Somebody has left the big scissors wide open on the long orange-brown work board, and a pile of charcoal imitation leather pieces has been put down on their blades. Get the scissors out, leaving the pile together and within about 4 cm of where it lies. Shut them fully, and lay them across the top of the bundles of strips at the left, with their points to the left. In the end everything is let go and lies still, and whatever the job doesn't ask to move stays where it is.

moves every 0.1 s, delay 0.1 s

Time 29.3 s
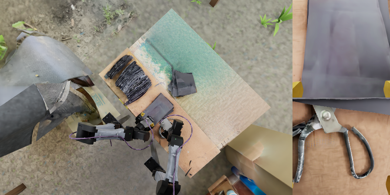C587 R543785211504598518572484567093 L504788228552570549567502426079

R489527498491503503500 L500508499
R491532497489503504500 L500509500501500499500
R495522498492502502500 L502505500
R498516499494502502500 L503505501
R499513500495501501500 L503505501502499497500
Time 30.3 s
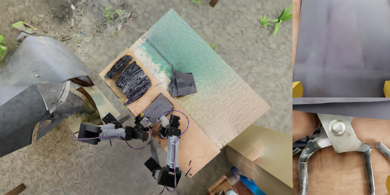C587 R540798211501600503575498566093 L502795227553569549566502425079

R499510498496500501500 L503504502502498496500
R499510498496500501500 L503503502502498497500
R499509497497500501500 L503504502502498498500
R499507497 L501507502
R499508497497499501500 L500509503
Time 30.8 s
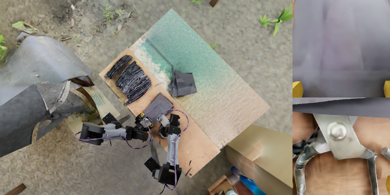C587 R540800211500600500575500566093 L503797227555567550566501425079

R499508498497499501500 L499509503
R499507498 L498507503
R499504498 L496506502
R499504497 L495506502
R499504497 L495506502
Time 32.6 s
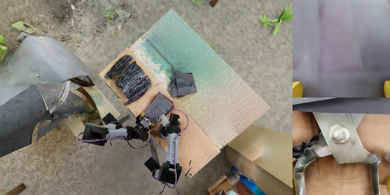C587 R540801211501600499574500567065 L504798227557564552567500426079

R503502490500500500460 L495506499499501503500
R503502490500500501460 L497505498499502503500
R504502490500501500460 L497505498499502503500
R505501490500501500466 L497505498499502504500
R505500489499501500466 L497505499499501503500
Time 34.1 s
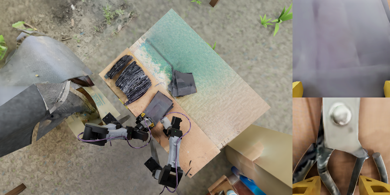C587 R543801204499600499584502554035 L505798227557565550566499425079

R516491458495533496490 L495503502
R513492462496534496490 L495502503
R511493466497535497490 L495502503
R510492473497528496490 L495502504
R509493476498527497490 L496502504
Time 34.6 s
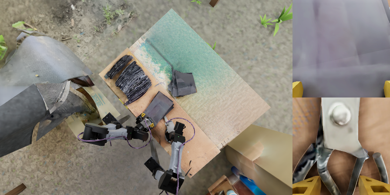C587 R546801196498600497597503526035 L505798226557566549566500424079

R508494478498526497490 L496501504
R508494478499525497490 L496501504
R507496479500525497490 L497501504
R506497480501524497490 L497500504
R505498484502518497490 L497500504
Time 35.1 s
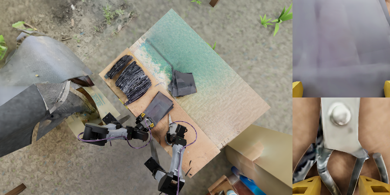C587 R547801192497600497600503504035 L504799226557566549566500424079

R500500500500500500490 L497500503
R500500500500500500490 L497500503
L497500503
L497501503
L497501503
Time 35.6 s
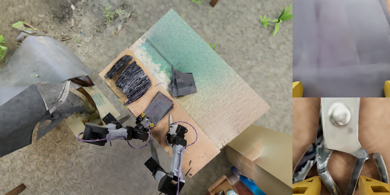C587 R547801192497600496600503502035 L504799226557566549566500424079

L497501503
R501499500501500500514 L497498503
R501499500501500500506 L497494503
R502499499501500500505 L497489503
R503499498 L497485503
R502496496502500499500 L500480503
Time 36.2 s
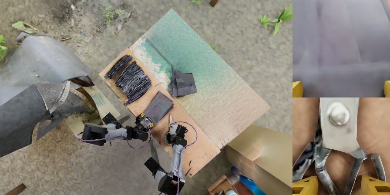C587 R547801192497600496600503503041 L503799226555568549566501425079

R501494494 L504475503
R502487493505500497500 L510469502500497498495
R502480491508501496500 L515464501498496497495
R502471492512501495500 L521459500495494497494
R504463498516501493500 L525456500494492496500
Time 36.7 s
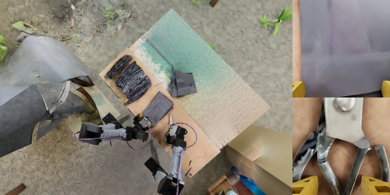C587 R546799189498600499600502504041 L499796226544576548566509425073

R510457495518504492500 L527455499493491496494
R514455489518507492500 L525459499492490497500
R520461479514512494500 L524465498492490497495
R522467472511514497500 L525468496492489496500
R518476472507513499500 L525472495493490494500
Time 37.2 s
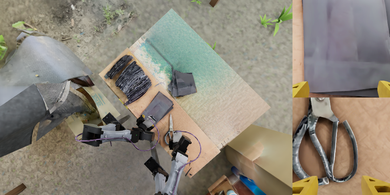C587 R553785184509598516599493492041 L503787225532584543573507432065

R517480469505513500500 L529474493493488492500
R516480470505513501500 L533476491492486490500
R517479469506514501500 L536476490492485489500
R519477469507515501500 L539477488491484488494
R519475471508514500500 L540478486491484488494
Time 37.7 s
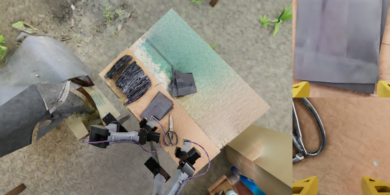C587 R563781170510598515595495469041 L508786221522590537582504443062

R520473475508513499500 L540479485491484488500
R522470477509513498500 L540479484491484488500
R524468477509513497500 L541479483490483488500
R522470479508512497500 L540480484491485488500
R520472480508511497500 L542481481489483488494
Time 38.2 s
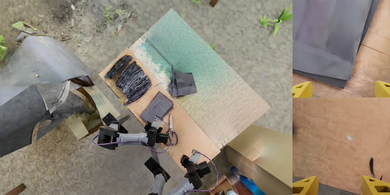C587 R573776157512598516585498448041 L516785215515595529592497461060

R519474482507511498500 L544482478488481489494
R513480489506507498500 L548481475486479490494
R507484498505503497500 L548481474485478490500
R501486504505499497500 L546482473485478491495
R501486506505499497500 L544483474485478491500
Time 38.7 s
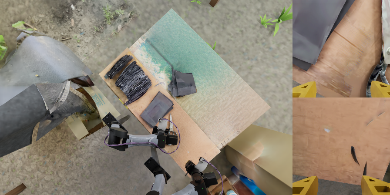C587 R577773151512598516579500439041 L527784207509598515599493487050

R501486506505499496500 L545486473485479492500
R502486506505499496500 L545488473486480492500
R503487505504500496500 L537488480490486492500
R502489503503500496500 L533491483494490492500
R501493502502500497500 L531493485496493493500
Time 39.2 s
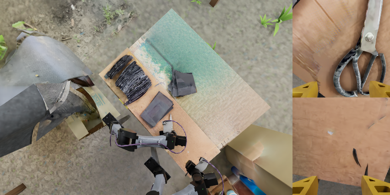C587 R578771152514597520580501440041 L536785199506600501599494510048

R500496500 L534494485498494492500
L533495486498496492500
L530494488500498491500
L529492490500499491500
L528492491501499491500
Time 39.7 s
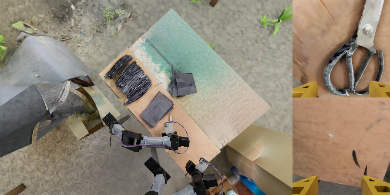C587 R577770153515597521580500440041 L540788196503600498599497515048

L528492491501500491500
L527493491501500491500
L527493491501500491500
L525491493502500490500
L524489494502501490500
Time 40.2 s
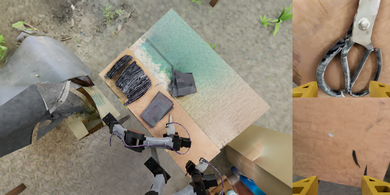C587 R577770153515597521580500440041 L542790194502600498599498516048

L523488495502501490500
L523488496502501490500
L522488496502501490500
L522488496502501490500
L520489496501500491500
L516493499501500493500
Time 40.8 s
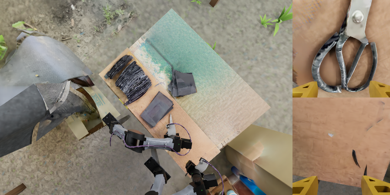C587 R577770153515597521580500440041 L545788192506600497599495515048

L512497502502499494500
L508499503502499496500
L505500502502500497500
L503500501
hold
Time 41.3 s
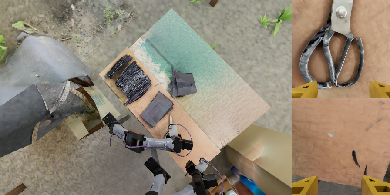C587 R577770153515597521580500440041 L548787193511599499598489516048

hold
hold
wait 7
L497508499500501503493
L496515498500502505493
L496524497501503507495
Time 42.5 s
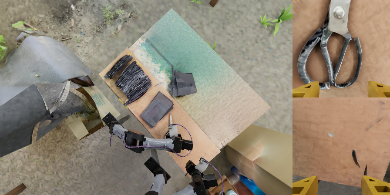C587 R577770153515597521580500440041 L548789193510600499598491515042

L496528497501503508500
L497521498501503506500
L499514499500502504500
L501509499500502502500
L502508499
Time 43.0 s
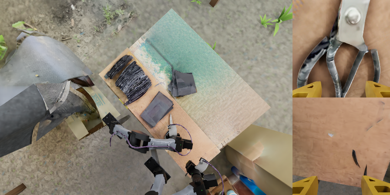C587 R577770153515597521580500440041 L546797192502600501599498514041

L502508499500502502500
L502506499
L503505499
L503505499500502501500
L503506499
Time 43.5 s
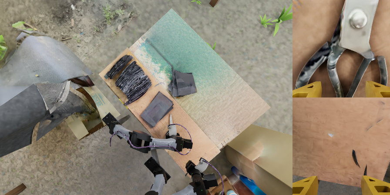C587 R577770153515597521580500440041 L546800192500600501599500514041

L503506499
L503506499500502501500
L503507499500502502500
L503506499
L502503499
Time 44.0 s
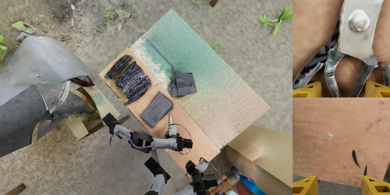C587 R577770153515597521580500440041 L547802192499600501599501514041

L500503500
L499503500
L500503500
L499503500
L499503500
L498503500
L498502500
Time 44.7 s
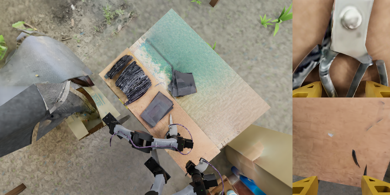C587 R577770152515597521580500440041 L547802192499600501599501512041

L498503500
L497503500
L498503500
L498502500
L498502500500500501460
L498502500500500501460
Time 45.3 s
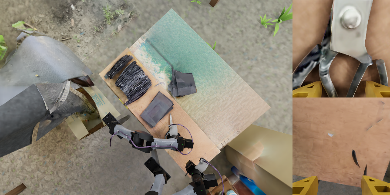C587 R577770152515597521580500440041 L548802192499600501599501512034

L497502500500499501466
L497502500500499501466
L497502500500499501466
L497502500
L497502500
L497494500
L497485501
L495470504
L492455507500498501490
L486445518500495499490
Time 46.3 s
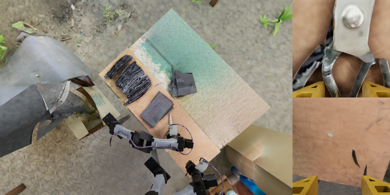C587 R577770152515597521580500440041 L545801192495600502599505512034

L483437528500492496490
L479437538500490494490
L475439543500489493490
L474446542500490493490
L480458529501493494490
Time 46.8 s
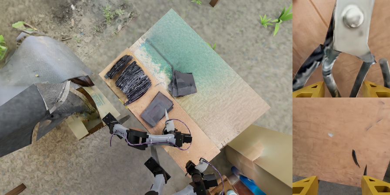C587 R577770152515597521580500440041 L538790204494600502597506522034

L481463529501494494490
L479464531502494493490
L475462539502493493490
L484462533502494491490
L485465533503495490490
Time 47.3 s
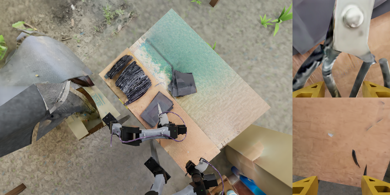C587 R577770152515597521580500440041 L529786216492600501594507532034

L481470533503496491490
L477473539504495492490
L487472534504495490490
L489472535505496489490
L487474536505497488490
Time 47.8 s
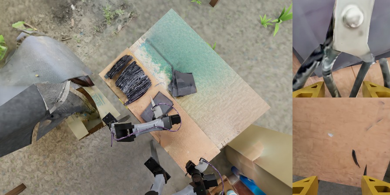C587 R577770152515597521580500440041 L519785227490600499591509540034

L482476542506495489490
L488475536506496489490
L489476535507497488490
L488477537507497488490
L483477543507496489490
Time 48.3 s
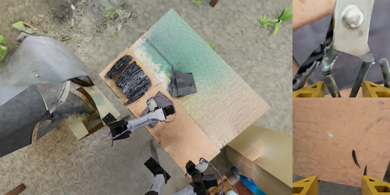C587 R577770152515597521580500440041 L511785238492600499588508546034

L488476537508496489490
L489477536508497489490
L486478537509498490490
L483478543509496490490
L487478537509497490490
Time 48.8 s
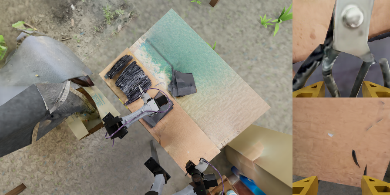C587 R577770152515597521580500440041 L503785251494600498584506554034

L487477537509497491490
L486477538510498491490
L481478545510496491490
L486478538510497491490
L486478537510497491490
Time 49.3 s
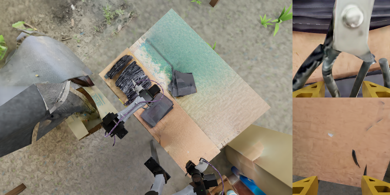C587 R577770152515597521580500440041 L494785264496600498579504561034

L486478539511498492490
L482479545511496492490
L487479539511497492490
L489479541511497493490
L491479542511498493490
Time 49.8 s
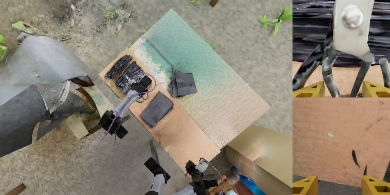C587 R577770152515597521580500440041 L486785272497600500575502566034

L491479544511497493490
L491480543511497493490
L498479534510499493490
L500479531510500494490
L501478529510500494490
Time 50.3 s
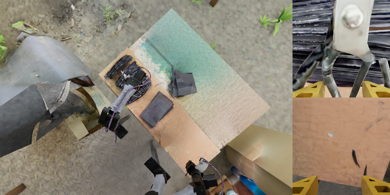C587 R577770152515597521580500440041 L480786281498600500572501569034

L500479528510499494490
L500479527510499494490
L501479526510499494490
L502478526510499494490
L502478526510499494490
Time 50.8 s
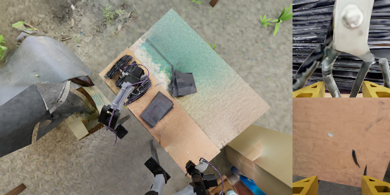C587 R577770152515597521580500440041 L478786285498600500571501570034

L502478526510499494490
L503478523510499494490
L504478520510500494490
L505478519510500494490
L505478519510500494490
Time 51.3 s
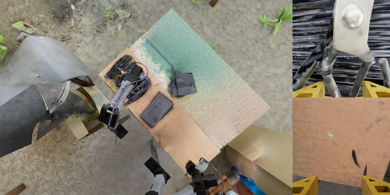C587 R577770152515597521580500440041 L477786287499600501571500571034

L505478519510500494490
L505478519510500494490
L505480517510500495490
L504483512508500496490
L503486506506500497490
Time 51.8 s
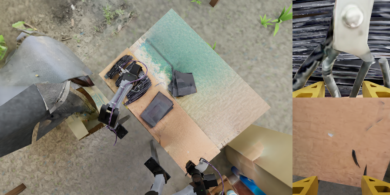C587 R577770152515597521580500440041 L478784290502600505570495571034

L502488503504500498490
L501491502503500499490
L500496501
hold
L499502498
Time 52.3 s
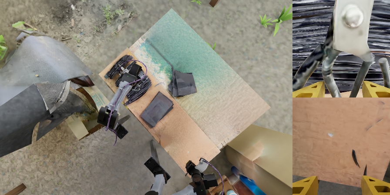C587 R577770152515597521580500440041 L478780291504599509570491571034

L499502498
L499502499
L499501499
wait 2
L500507499498500501490
L500513499496500502490
L500520499494500503490
L499527499492500504490
L499530499491500504490
L500530499492500504490
L500524500493500503490
L500520501495500503490
